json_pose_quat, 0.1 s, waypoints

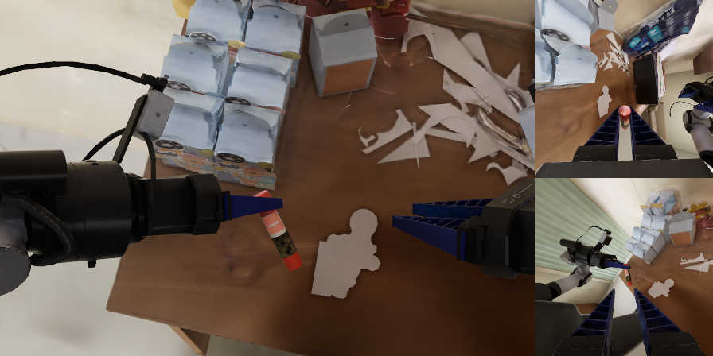R 341 -82 255, 13 85 -51, 57 -48 -67, 36. L 353 47 148, 39 -81 -44, -10 -51 85, 18. Camera 147 5 949, 28 6 -96, 20 -98 0
{"right": {"position": [0.341, -0.082, 0.255], "rotation": [0.453, -0.838, -0.229, -0.201], "gripper": 0.036}, "left": {"position": [0.353, 0.047, 0.148], "rotation": [0.491, 0.847, 0.056, 0.196], "gripper": 0.018}}

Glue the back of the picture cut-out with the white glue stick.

{"right": {"position": [0.341, -0.091, 0.259], "rotation": [0.454, -0.836, -0.227, -0.207]}, "left": {"position": [0.350, 0.055, 0.134], "rotation": [0.454, 0.845, -0.065, 0.276], "gripper": 0.000}}
